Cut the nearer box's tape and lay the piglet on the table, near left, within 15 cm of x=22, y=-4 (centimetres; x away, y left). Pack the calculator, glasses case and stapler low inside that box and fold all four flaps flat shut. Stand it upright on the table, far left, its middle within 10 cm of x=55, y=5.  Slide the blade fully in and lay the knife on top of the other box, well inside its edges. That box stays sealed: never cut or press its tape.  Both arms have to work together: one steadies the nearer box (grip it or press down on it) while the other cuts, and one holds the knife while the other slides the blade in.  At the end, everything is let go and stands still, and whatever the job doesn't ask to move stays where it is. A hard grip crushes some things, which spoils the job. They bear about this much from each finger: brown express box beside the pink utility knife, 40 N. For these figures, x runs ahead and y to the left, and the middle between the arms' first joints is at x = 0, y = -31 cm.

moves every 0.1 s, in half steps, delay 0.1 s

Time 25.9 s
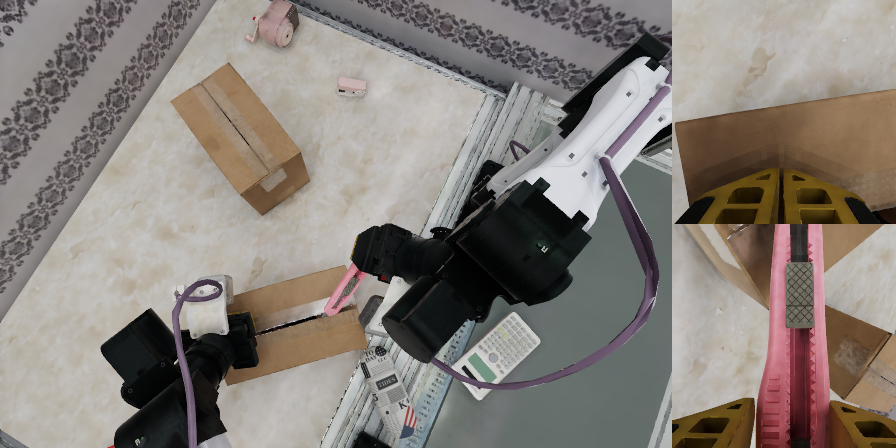C578 R509628266451585520418447522034 L459649244510590543598484512000

R467458493492510527490 L488542499487498500500
R471468497494510523490 L488542499487498500500
R474478498496508518490 L488542499487498500500
R481484499496506514490 L488542499487498500500
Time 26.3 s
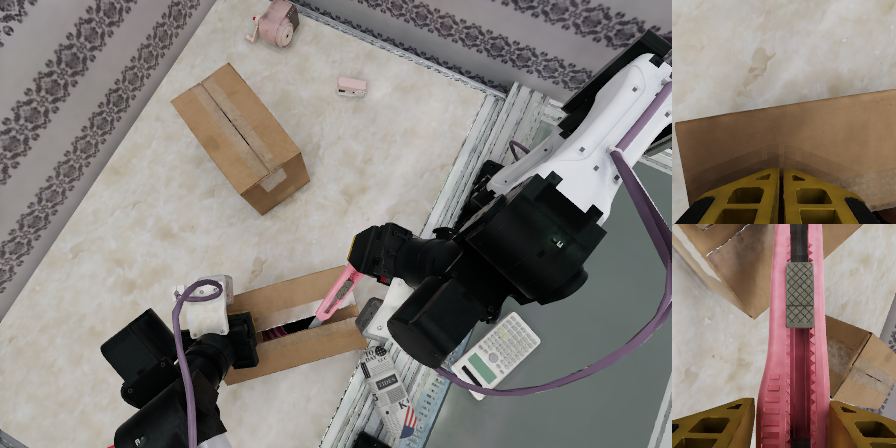C578 R507624265445582518422442525034 L459649244510590543598484512000

R488488499497504511490 L488542499487498500500
R493494499 L490542498487498500500
L488542499487498500500
L488542499487498500500
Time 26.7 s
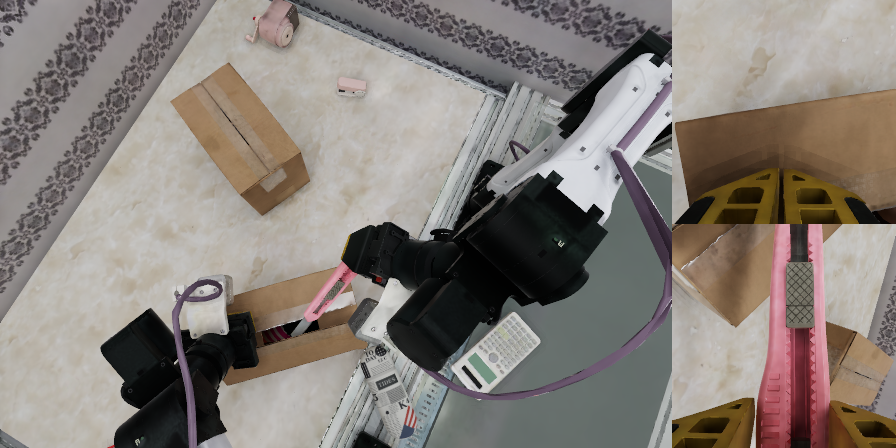C578 R504622265441579519426439528034 L459649244510590543598484512000

R504502503 L490542498488498499500
R504502503 L490542498487498500500
R504502503 L490542498487498500500
R504502503 L488542499487498500500
R504502503 L490542498487498500500
R504502503 L490542498487498500500
R504502503 L490542498487498500500
R503504501 L488542499487498500500
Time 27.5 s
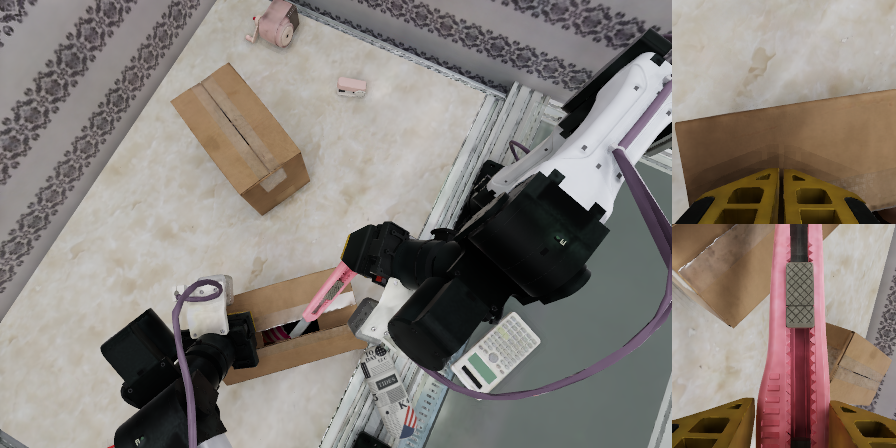C578 R504622265441578518427438529034 L459649244509590543598484512000

R503506501 L488542499487498500500
R503506501 L490542498487498500500
R507502517498498496490 L490542498487498500500
R509498534495500496490 L490542498488498499500
R512506527481510494490 L488542499487498500500
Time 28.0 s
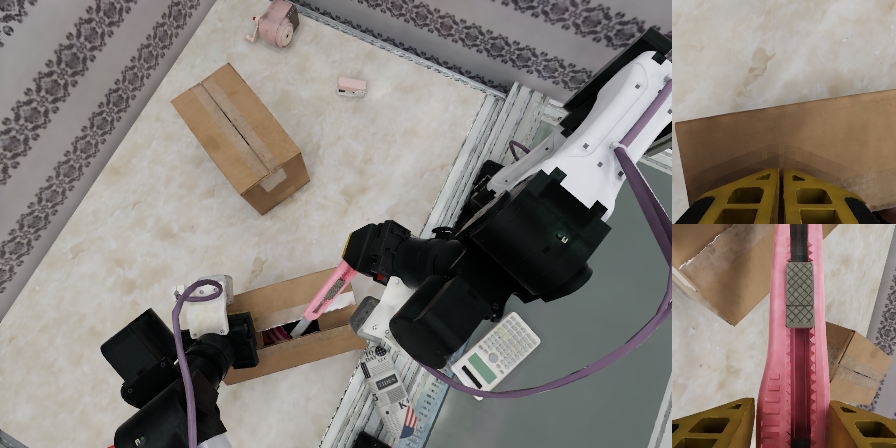C578 R505622266441578518427438529034 L459649244509590543598484512000

R510518515469520494490 L490542498487498500500
R509534495461526491490 L490542498487498500500
R505542484456530489490 L490542498487498500500
R502540478451534492490 L490542498487498500500
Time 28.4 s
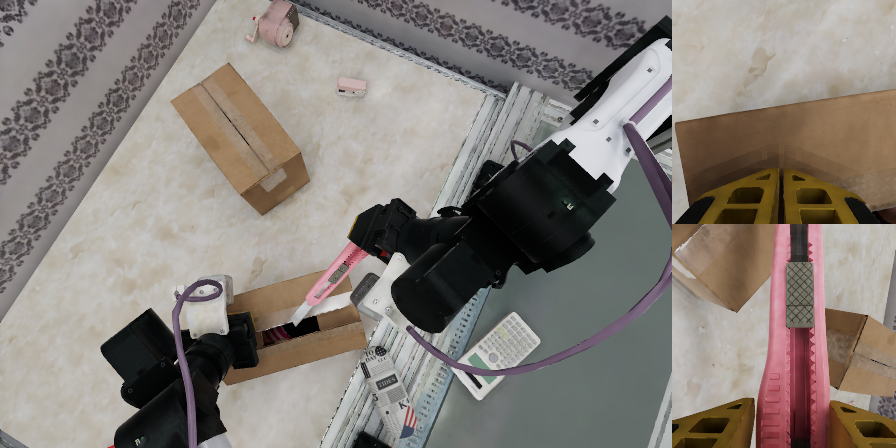C578 R507623270443581515429443542034 L459649244509590543598484512000

R502536474449536493490 L490542498487498500500
R503534471447536494490 L490542498487498500500
R502532470447536494490 L490542498487498500500
R500534466446536492490 L488542499487498500500
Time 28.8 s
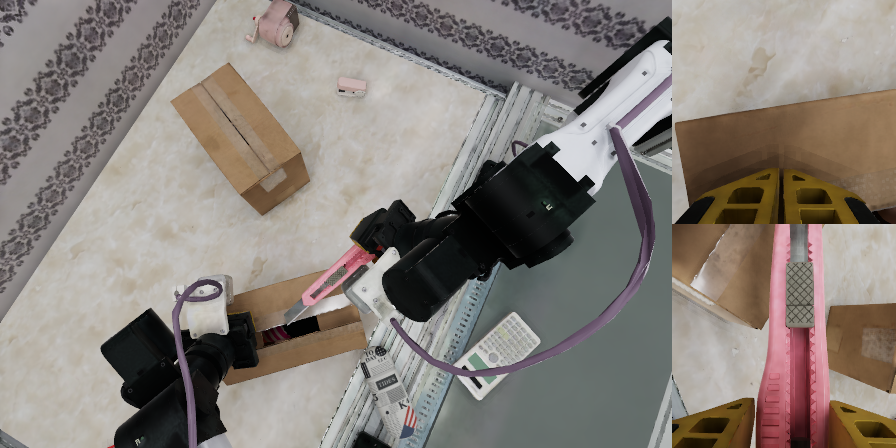C578 R508629268448585507437456563034 L459649244509590543598484512000

R500534462446536492490 L490542498487498500500
R496534459444536493490 L490542498487498500500
R495534457445538495490 L490542498487498500500
R495530455445538495490 L490542498487498500500
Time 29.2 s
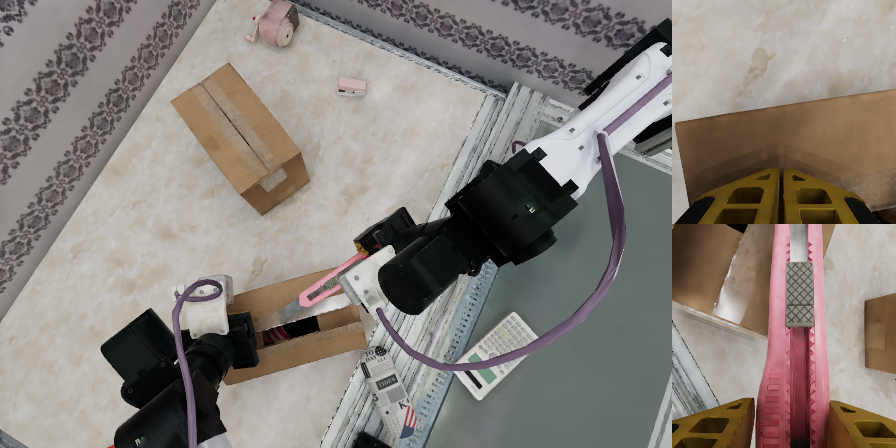C578 R509636265451587498448473581034 L459649244509590543598484512000

R490528451445538495490 L488542499487498500500
R490526455452530496490 L490542498487498500500
R493526461461524498490 L490542498487498500500
R497522468474514498490 L490542498487498500500
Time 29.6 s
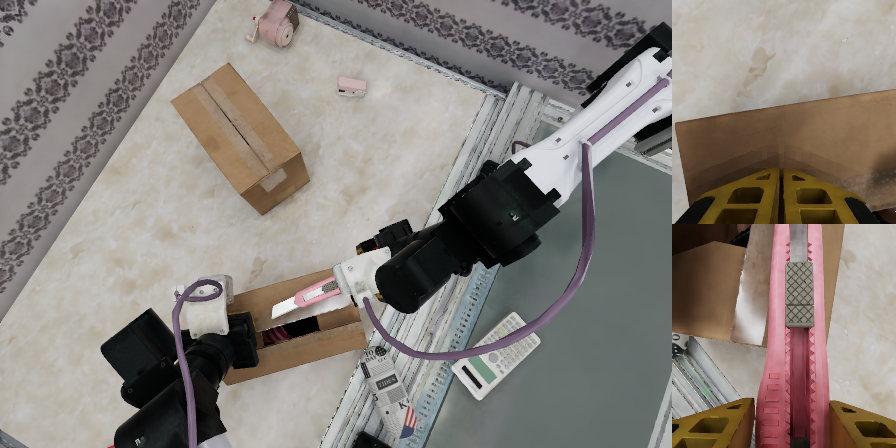C578 R508642261452587489463491593034 L459649244509590543598484512000

R499518473484508499490 L488542499487498500500
R505510466488504499490 L490542498487498500500
R512508458492502497490 L490542498487498500500
R512496458495500496490 L490542498487498500500
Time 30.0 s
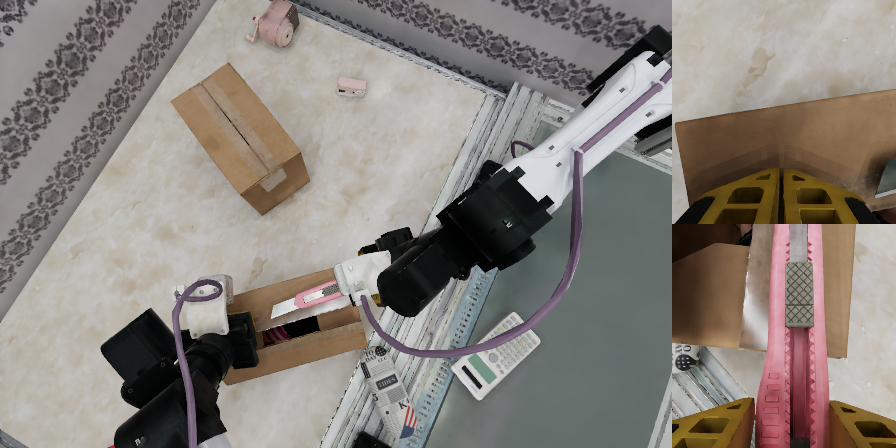C578 R509645258452586486468497595034 L459649244509590543598484512000

R509490466 L490542498487498500500
R501476472 L488542499487498500500
R501464477 L490542498487498500500
R502460478504504498490 L490542498487498500500
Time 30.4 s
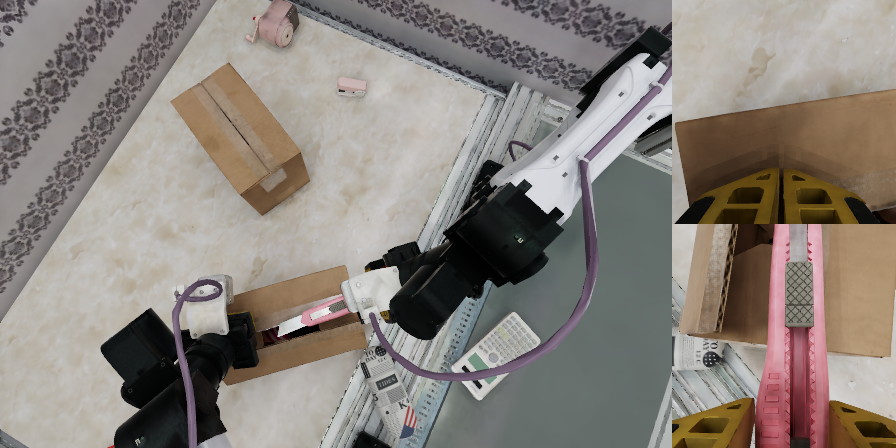C578 R511643252453586483466500594034 L459649244509590543598484512000

R504464478505504497490 L490542498487498500500
R505472475507504496490 L490542498487498500500
R507478474507506496490 L490542498487498500500
R507482467505506497490 L490542498487498500500
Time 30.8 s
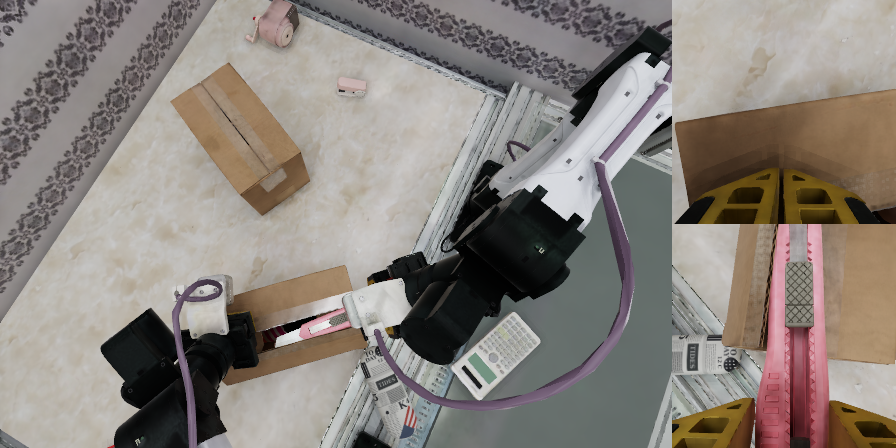C578 R512637248452586483467501594034 L459649244509590543598484512000

R507484462 L490542498487498500500
R508488460502504499490 L490542498487498500500
R507492458 L490542498487498500500
R507498458 L490542498488498499500
